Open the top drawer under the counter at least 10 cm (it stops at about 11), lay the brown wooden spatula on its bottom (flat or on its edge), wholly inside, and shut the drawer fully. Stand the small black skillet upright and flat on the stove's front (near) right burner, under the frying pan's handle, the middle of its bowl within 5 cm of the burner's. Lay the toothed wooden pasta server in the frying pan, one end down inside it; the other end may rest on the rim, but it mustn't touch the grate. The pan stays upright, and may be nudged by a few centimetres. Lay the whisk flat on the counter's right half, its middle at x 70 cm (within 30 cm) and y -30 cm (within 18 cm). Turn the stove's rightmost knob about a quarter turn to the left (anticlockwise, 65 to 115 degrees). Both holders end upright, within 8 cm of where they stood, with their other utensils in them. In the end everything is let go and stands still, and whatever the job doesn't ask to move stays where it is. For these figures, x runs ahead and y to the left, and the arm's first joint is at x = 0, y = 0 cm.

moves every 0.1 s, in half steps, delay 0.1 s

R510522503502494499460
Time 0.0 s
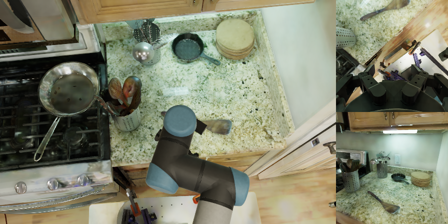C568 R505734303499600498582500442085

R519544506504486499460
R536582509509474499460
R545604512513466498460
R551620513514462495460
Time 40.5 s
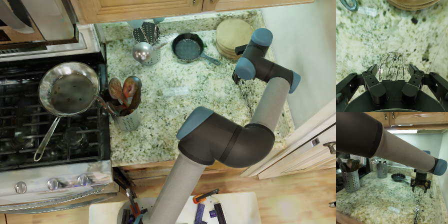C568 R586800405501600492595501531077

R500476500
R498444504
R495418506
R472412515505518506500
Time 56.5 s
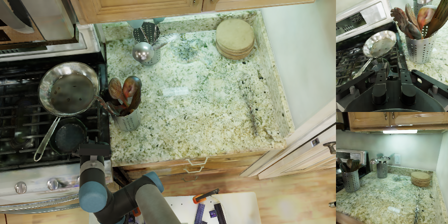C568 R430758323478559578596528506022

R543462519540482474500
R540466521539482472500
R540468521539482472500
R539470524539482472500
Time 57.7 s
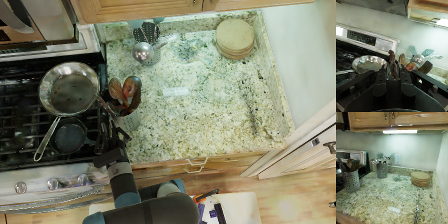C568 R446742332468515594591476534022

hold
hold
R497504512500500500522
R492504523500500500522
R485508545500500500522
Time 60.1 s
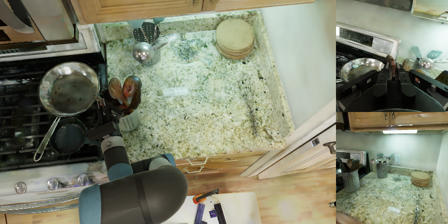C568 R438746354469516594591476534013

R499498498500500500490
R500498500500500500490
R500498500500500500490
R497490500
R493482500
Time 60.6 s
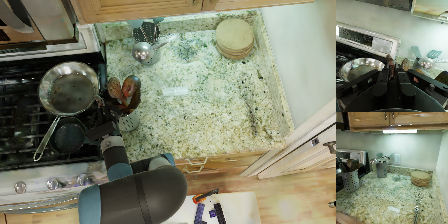C568 R438746354469516594591476534010

R488466501
R486456500
R478434501
R472418503
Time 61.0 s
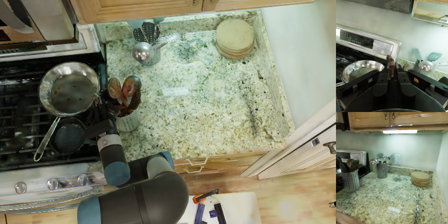C568 R436740354469516594591476535010

R467404502
R467400502
R467400502
R467400502
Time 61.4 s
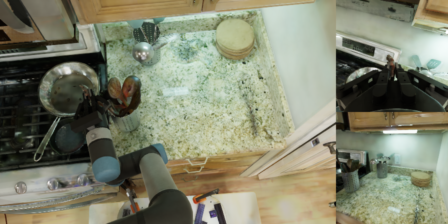C568 R430724355469516594591476535010

R468400501
R467400499
R468400501
R466400500
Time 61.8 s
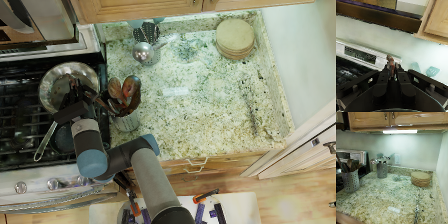C568 R424707355469516594591476535010

R478434501
R492468499
hold
hold
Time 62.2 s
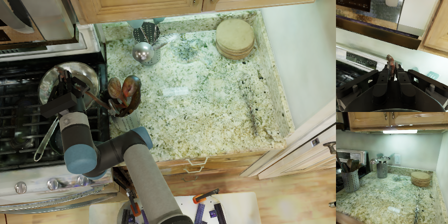C568 R421696355469516594591476535010

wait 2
R482500496496502501490
R463502492492502499490
R440530502478506496490
R433556513468508493490
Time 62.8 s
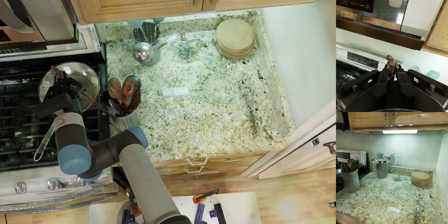C568 R417697355470519593591477534010

R451594535458512493490
R477612551455512493490
R497628561454512494490
R497626561455512493490
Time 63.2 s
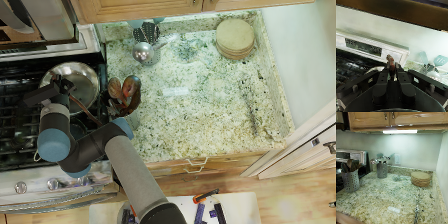C568 R409716362478547585593482533010

R495630555453514492490
R493630552451514491490
R490630541450514492490
R487628534450514492490
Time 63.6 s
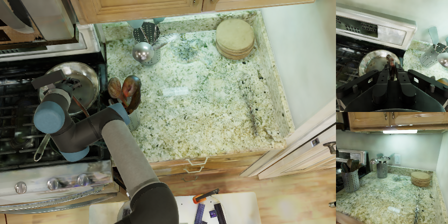C568 R408739371488572569595487530010

R484626526447514491490
R484624526447514491490
R483612534448514493490
R483604542448514493490
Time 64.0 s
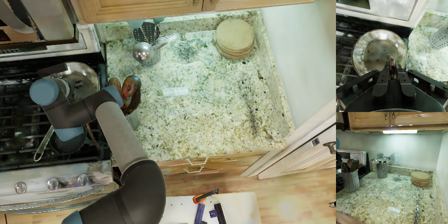C568 R406758375496589546596491526010

R480588554450514492490
R479580560449514490490
R478570565450514492490
R479568564451514493490
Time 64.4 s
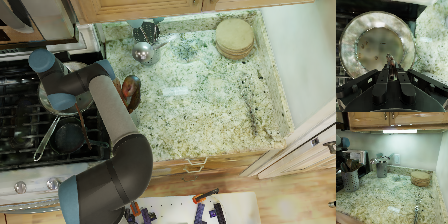C568 R402773385504599515598493520010

R486558549465510496490
R492550533477506495490
R497544517486504498490
R497546512489504498490
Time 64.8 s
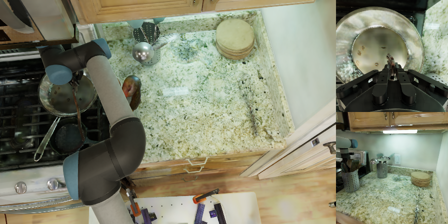C568 R399783393508599493599493515010

R499548508492504499490
R500548507492502499490
R501532504494500499490
R501518502
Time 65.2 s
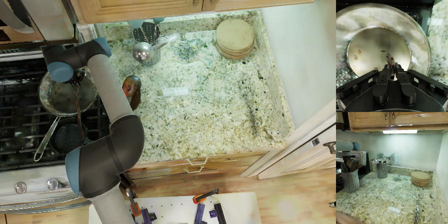C568 R399790394508599488599493514010

R501508502
R500508500
R500508500
R502508499
R502506499
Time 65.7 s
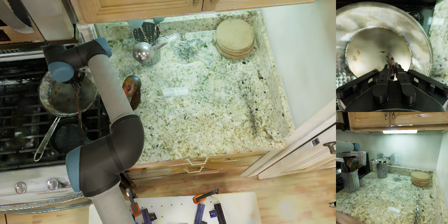C568 R399791395509599488599493515010

R500504500
hold
hold
hold
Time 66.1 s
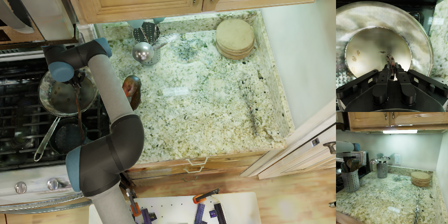C568 R399791395509599488599493515010

hold
R500500500500500500517
R500500500500500500517
R500500500500500500517
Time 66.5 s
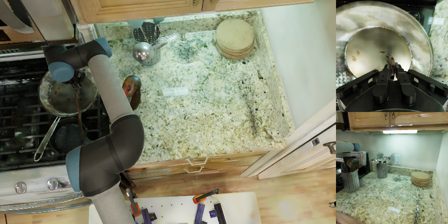C568 R399791395509599488599493515014

R502500499500500500510
R508498501
R516496501
R528488505
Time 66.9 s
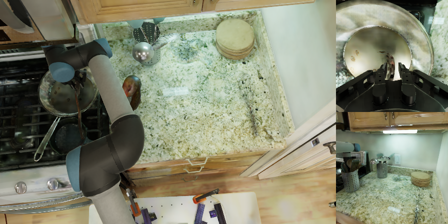C568 R400792394509599487599493515027

R536484506
R537462503506500501500
R532442499508500501500
R520420476520498508500
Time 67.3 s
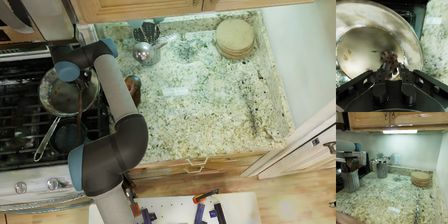C568 R406789395509599488599493515027

R512414459530496511500
R503416429542492514500
R495422417550492515500
R499436392546492516500
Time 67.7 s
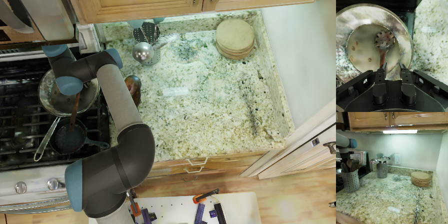C568 R408777386502600507599496516027

R504442379539492514500
R514458369523494508500
R519468366512494503500
R526478365
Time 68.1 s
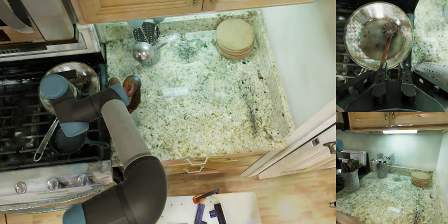C568 R410769364494596528598500521027

R528482364
R525492364500498500500
R522500363500496500500
R516518365497494500500
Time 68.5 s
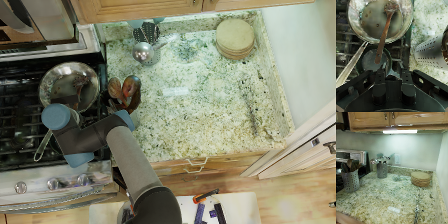C568 R415768339494596528597500522027

R513530367496494498500
R505548373493494497500
R500558377493494497500
R496566385492494499500
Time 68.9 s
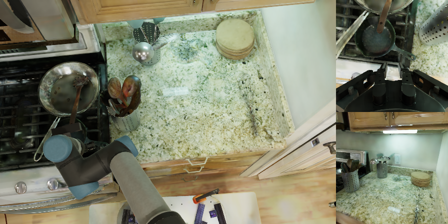C568 R417776315495597524597499526027

R494568386492494499500
R491558413494496499500
R488548435
R482540458
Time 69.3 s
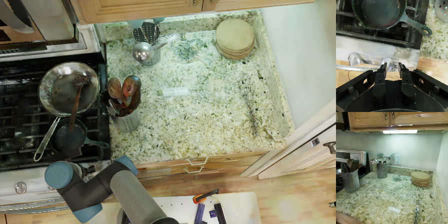C568 R416789296495598519596499529027

R481544460
R487528475
R493512487
hold
